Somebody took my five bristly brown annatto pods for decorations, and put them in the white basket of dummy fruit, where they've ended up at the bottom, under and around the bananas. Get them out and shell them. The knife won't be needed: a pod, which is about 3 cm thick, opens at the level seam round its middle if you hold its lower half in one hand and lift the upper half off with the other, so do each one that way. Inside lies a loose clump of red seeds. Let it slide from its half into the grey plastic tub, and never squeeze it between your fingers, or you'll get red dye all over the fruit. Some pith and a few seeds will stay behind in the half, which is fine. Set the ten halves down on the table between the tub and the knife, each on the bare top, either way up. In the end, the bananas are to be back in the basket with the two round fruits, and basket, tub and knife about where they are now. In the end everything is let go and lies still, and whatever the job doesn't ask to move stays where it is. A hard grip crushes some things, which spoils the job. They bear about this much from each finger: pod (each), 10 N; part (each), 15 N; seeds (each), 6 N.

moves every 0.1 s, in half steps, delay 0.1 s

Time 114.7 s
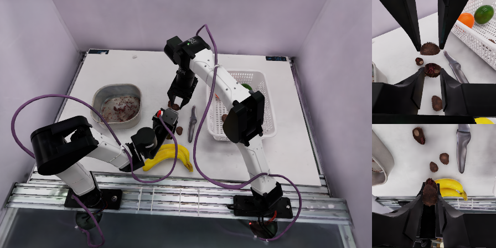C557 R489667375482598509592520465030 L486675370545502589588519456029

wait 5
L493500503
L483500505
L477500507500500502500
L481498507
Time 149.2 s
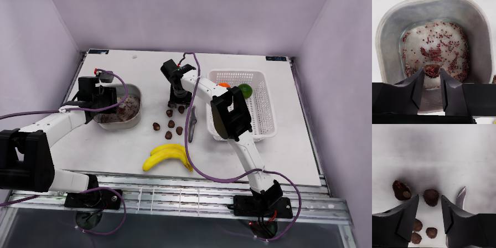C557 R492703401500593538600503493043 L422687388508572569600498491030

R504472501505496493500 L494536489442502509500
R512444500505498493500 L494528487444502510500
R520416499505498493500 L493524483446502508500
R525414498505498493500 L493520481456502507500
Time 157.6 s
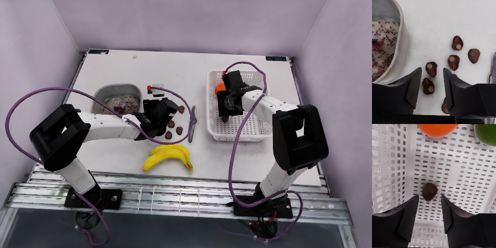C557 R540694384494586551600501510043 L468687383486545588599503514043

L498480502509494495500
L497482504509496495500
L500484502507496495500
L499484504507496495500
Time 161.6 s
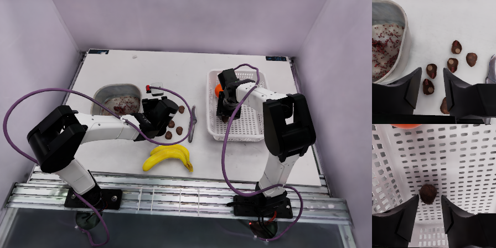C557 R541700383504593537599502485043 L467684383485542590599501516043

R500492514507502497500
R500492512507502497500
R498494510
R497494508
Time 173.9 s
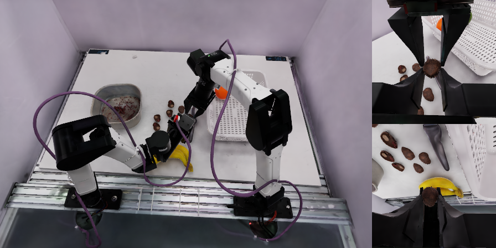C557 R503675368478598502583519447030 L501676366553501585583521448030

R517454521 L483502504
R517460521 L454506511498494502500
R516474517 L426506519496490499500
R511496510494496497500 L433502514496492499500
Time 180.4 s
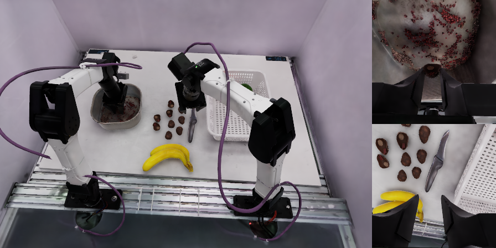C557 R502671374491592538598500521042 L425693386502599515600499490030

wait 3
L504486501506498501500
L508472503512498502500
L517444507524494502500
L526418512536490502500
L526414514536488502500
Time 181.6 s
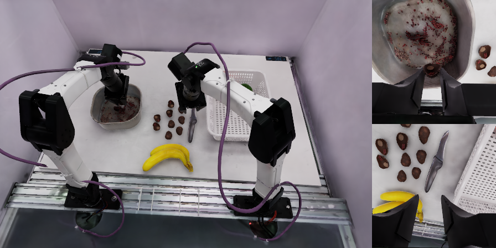C557 R502671374491592539598500521042 L433680389502594534600501494030

L566468534544480503500
L562476534542480502500
L571482537546480501500
L572484545551478500500
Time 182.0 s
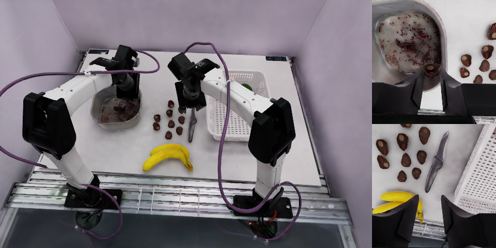C557 R502671374491592539598500521042 L445678392498587549600503498030

L568486547551476500500
L572494547553476498500
L571504551555474498500
L556514545549476499500
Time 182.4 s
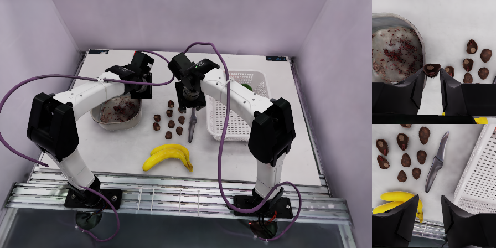C557 R502671374491592539598500521042 L457678396495576565600503503029

L546538541547476499500
L537550538547476499500
L525542534543478496500
L520548529537482496500
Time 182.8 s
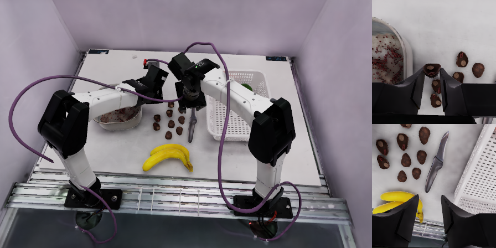C557 R502671374491592539598500521042 L463687399490567574599505509029

L514548526533486493500
L509532522529486494500
L508534515523490495500
L506528511519492495500
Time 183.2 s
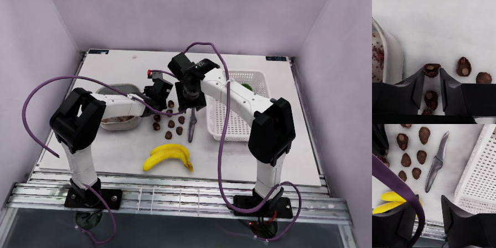C557 R502671374491592539598500521042 L465697401487560579599504513029

L505524509517492495500
L501524504513492496500
L499516504512492498514
L500510502512492498513
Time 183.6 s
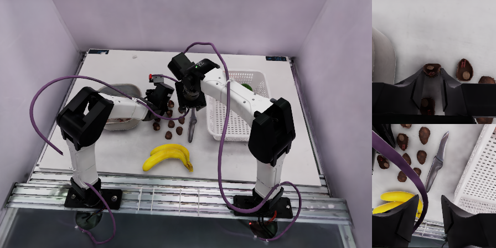C557 R502671374491592539598500521042 L465702402488558580599503513031

L498502500510494498511
L498496498510494498500
L495474495510494500500
L493454495510494500500
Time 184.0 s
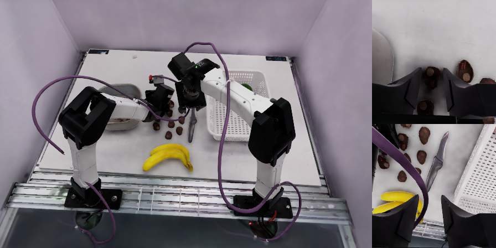C557 R502671374491592539598500521042 L466703403488557581599502514042

L489424492512496500500
R498502500 L485396490514498498500
L485376494517498496500
R497502495498496500500 L477372490518500499500
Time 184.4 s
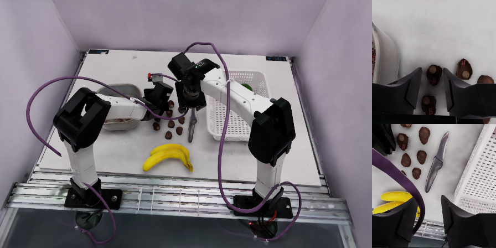C557 R502671374491592539598500521042 L465697402488557582599501513042

R493502491498490500500 L472382486516502502500
R492502489496486499500 L468394483514502504500
R485504479494476499540 L449410476514502502500
R480504473494468499540 L432426467512502502500
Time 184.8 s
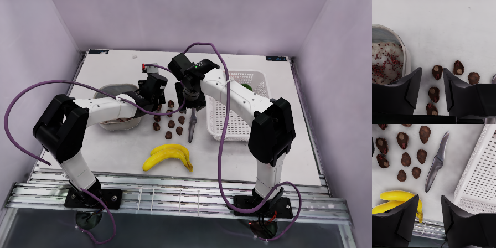C557 R502671373491592538597500523048 L463681400491552585599500511042

R479504468492464499530 L427446462512502502500
R477504466492462499500 L422464456510504503500
R479500468492460499500 L424476456510506503500
R479500464492458499500 L420482455510506502500
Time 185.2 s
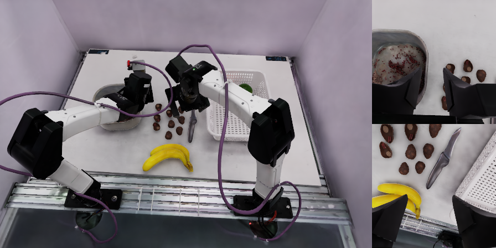C557 R499672370485593533592501538084 L450674394491549587599501510042

R484500471492466499500 L444480471512504500500
R484502469492466497500 L448474472514506498500
R487502468490466497500 L446476471516508498500
R484504461490462497500 L427480460516508498500
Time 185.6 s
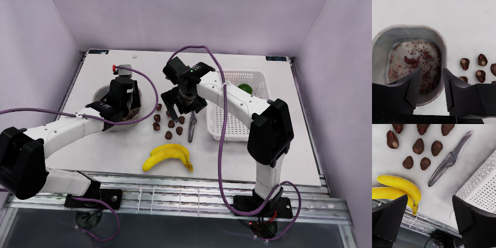C557 R497673367482594530587501550084 L441672389492548588600501509042

R487504466490468497500 L446476471514506498500
R487504466490466497500 L451472474516508498500
R487504466488466496500 L452480472514510500500
R486506461488462496500 L431490461512508502500
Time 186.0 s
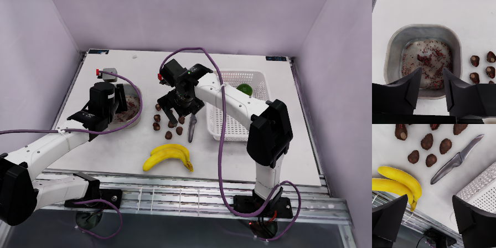C557 R494673364478594525578502562084 L429670383494544590600500507042

R487504468488468496500 L448488470512506500500
R483506465488464496500 L454486469510510502500
R481506465488460496500 L453498466508512501500
R479506466488460496500 L447506464504510503500
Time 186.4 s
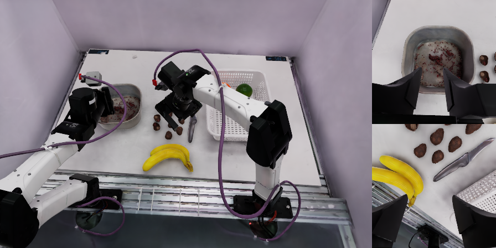C557 R493673360477595519570503571084 L419666380494538592600499507042

R474508462486454496500 L458504467506510503500
R470510457484448496500 L482504475504514503500
R470518455483442493500 L496512485502514502500
R473524453481438493500 L503514490500510502500
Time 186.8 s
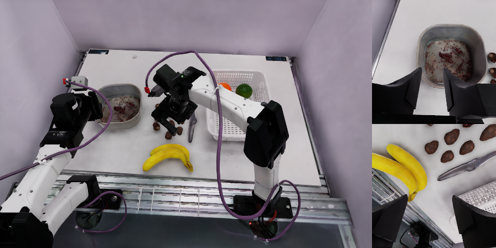C557 R490673356475596512555505583084 L411665375494536593600499507042

R478532458481438493500 L511512496502510500500
R482540461481436495500 L509510497502506500500
R483542465481438495500 L506508499
R483540467483442495500 L502506498
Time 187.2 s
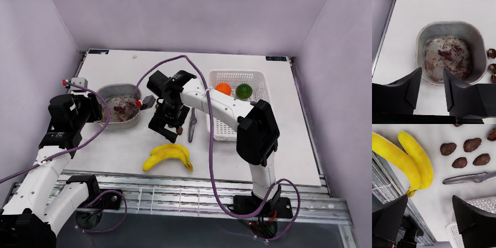C557 R487679351476597498528509596084 L411666374498538593600499503042

R484532471484452498500
R488526474486458498500 L502494502
R489520476486464500500 L501488506506500501500
R489520478486468498500 L501490506
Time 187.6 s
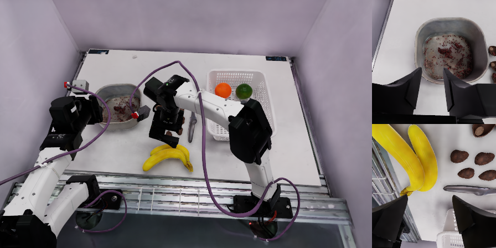C557 R486683348479597490509512599084 L411667374498537593600499502042

R489522478486470498500 L499494504
R489518478486474498500
R491516478486476498500
R491516478486476498500
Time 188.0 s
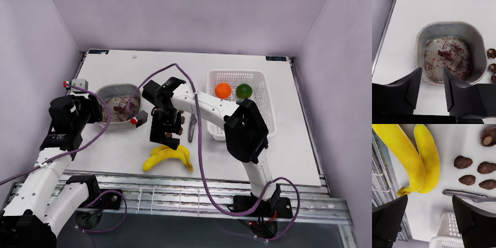C557 R485685348481597487500514599084 L411666374498536593600499502042

R491512480488482498500
R493510481488486498500
R495506483488490498500
R495506483488492498500
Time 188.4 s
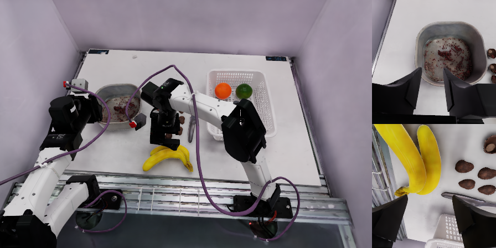C557 R484686347481597485493514599084 L411666374498536593600499502042

R496506483488494498500
R496506483488494498500
R496506485490496498500
R498502488492496499500
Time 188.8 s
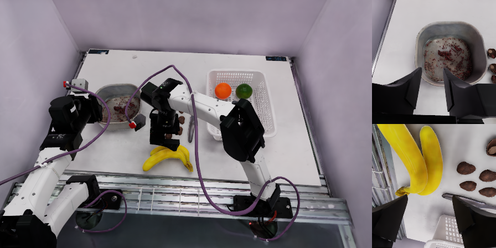C557 R484687346482597481492518598084 L411666374498536593600499502042

R499500492
hold
hold
hold
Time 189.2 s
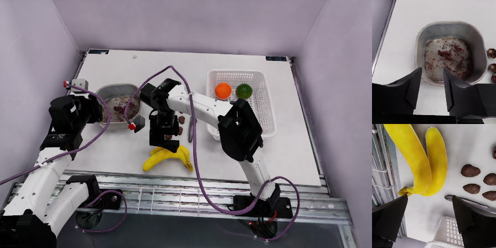C557 R483687345483596479490520598084 L411666374498536593600499502042

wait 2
R500508502
R498514500
R497534493
R496552487
R496552487
R491548491502504500500
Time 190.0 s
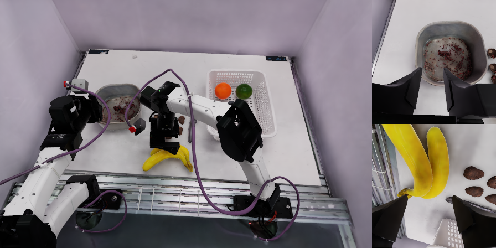C557 R484691343484596477489521597084 L411666374498536593600499502042

R488546496504506503500
R492548497502506500500
R494544497
R492538499
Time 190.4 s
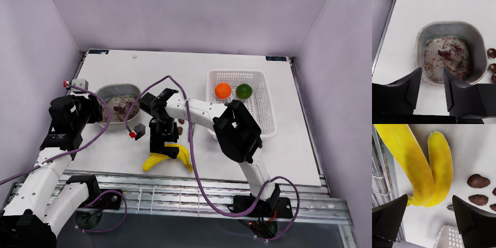C557 R483695342483596478489520597084 L411666374498536593600499502042

R494538497
R499538496
R501538494
R501532496
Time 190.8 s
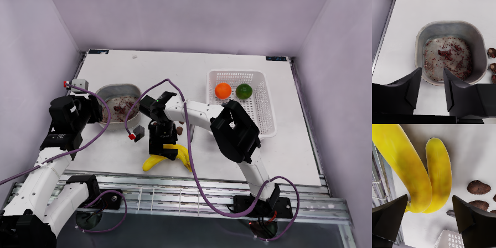C557 R481698342483596478489520597084 L411667374498536593600499502042

R501530496
R500528498
R503526496
R505524497
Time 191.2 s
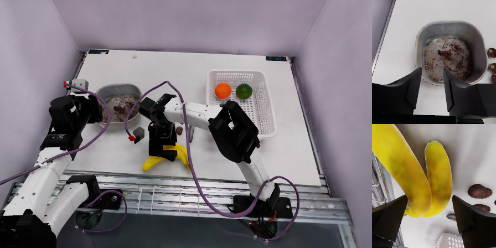C557 R481700341482596479489520597084 L411667374498536593600499502042

R505520497
R507518497
R507518497
R507516497
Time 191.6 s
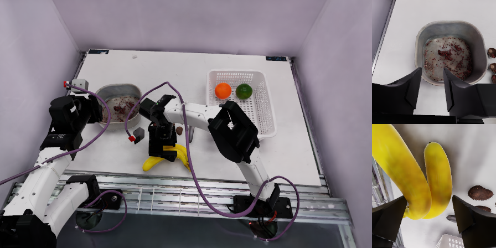C557 R481701341483596478490520597084 L411667374498536593600499502042

R502510500
R500504502
hold
hold
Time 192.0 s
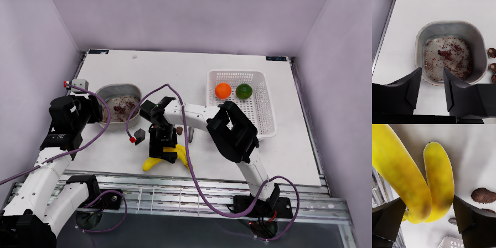C557 R481703341483596478491521597084 L411667374498536593600499502042

R504500503
R504500503
hold
hold
hold
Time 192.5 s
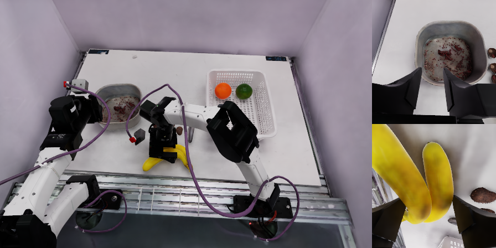C557 R481703341483596479491520598084 L411667374498536593600499502042

R502498500500500500473
R502498500500500500473
R502498500500500500481
R500498500500500500487
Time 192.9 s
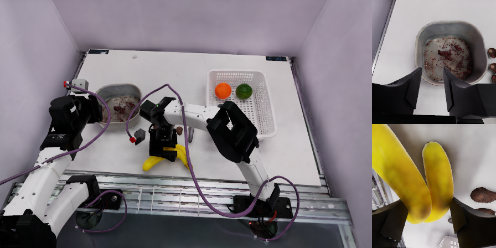C557 R481703341483596479491520598070 L411667374498536593600499502042

R500498500500500500488
R500498500500500500488
R500488500
R500476500
R502442500
R499408504
R505366509501502504490
R514340514503504507490
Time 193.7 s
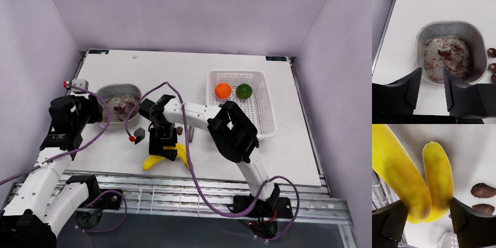C557 R481699341484596478492521598070 L411667374498536593600499502042

R537328520503508507490
R539366512501506504490
R554368516501508504490
R568398521502506502490
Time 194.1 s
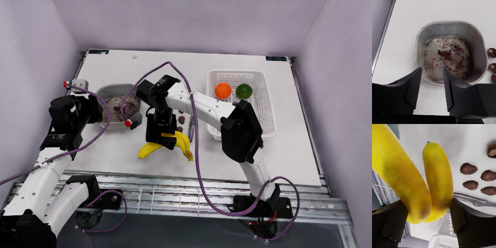C557 R482680344481596481494518598070 L411667374498536593600499502042

R578410530501506504490
R578422532503506507490
R581436537505504507490
R579450536505502507490
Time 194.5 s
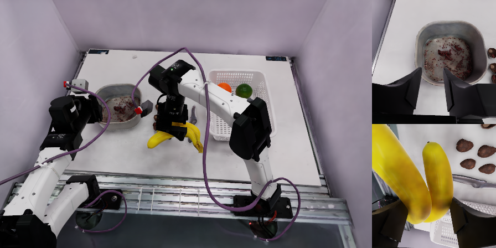C557 R494671350481596482501519598070 L411667374498536593600499502042

R583464539503500505490
R567474524
R573480525502500502490
R575480526503500505490
